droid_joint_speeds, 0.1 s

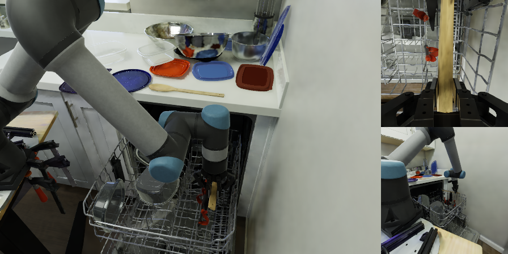R joints -194 -42 95 -146 -99 -91, 665 -68 -160, 1 -17 -99, 97 -22 5, 20. Camera 564 -537 521, 4 76 -65, 100 -6 -1

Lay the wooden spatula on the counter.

[0.00, 0.00, 0.00, -0.01, -0.01, 0.00, 1.00]
